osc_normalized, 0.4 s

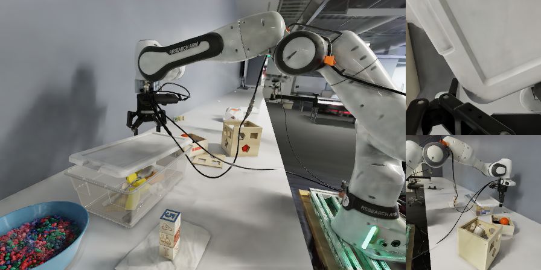R 751 -45 101, 0 1 -100, 59 80 1, 87. Camera 365 617 354, 23 -93 -30, -96 -26 8

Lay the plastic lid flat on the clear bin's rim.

[-0.005, 0.005, 0.000, 0.000, 0.000, 0.000, -0.99]
